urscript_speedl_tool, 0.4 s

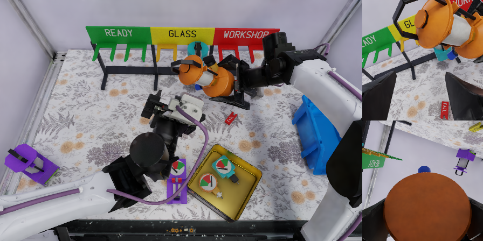R 101 508 415, -75 63 22, 1 33 -94, 87. L -15 438 314, 23 -8 97, 92 34 -19, 71. Camera 708, 0 87 50, 100 -1 0

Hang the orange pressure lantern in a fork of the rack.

speedl(in_tool([0.014, 0.033, -0.009, -0.07, -0.07, 0.16]), a=5) # right
rq_move(134) # right
speedl(in_tool([0.005, 0.044, 0.006, 0.15, 0.01, -0.67]), a=5) # left
rq_move(22) # left
